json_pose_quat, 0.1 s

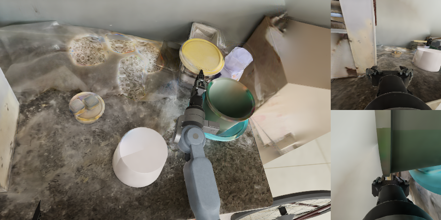R 690 -400 174, 95 -32 0, 0 0 -100, 31. L 294 197 88, 94 -18 -29, -18 -98 2, 103. Camera 144 0 857, 47 -29 -84, -14 -96 25
{"right": {"position": [0.690, -0.400, 0.174], "rotation": [0.409, -0.413, 0.575, -0.575], "gripper": 0.031}, "left": {"position": [0.294, 0.197, 0.088], "rotation": [0.063, 0.800, -0.066, 0.593], "gripper": 0.103}}

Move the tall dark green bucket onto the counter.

{"right": {"position": [0.683, -0.397, 0.176], "rotation": [0.410, -0.413, 0.572, -0.578], "gripper": 0.032}}
